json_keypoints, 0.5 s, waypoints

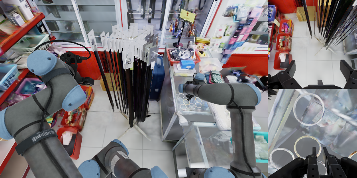R 716 -434 35, -6 0 -100, 50 -87 -3, 15. L 372 370 632, 49 3 -87, -1 -100 -4, 87. Camera -64 76 1142, 63 4 -78, 5 -100 -1
{"right": {"points": [722.8, -434.3, 154.7, 707.3, -418.4, 35.4, 725.0, -449.1, 34.3]}, "left": {"points": [313.1, 366.8, 736.1, 372.1, 316.6, 629.9, 372.8, 424.0, 633.9]}}

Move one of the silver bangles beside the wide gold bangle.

{"right": {"points": [727.1, -429.6, 164.9, 712.3, -413.7, 45.6, 729.8, -444.3, 44.5]}}
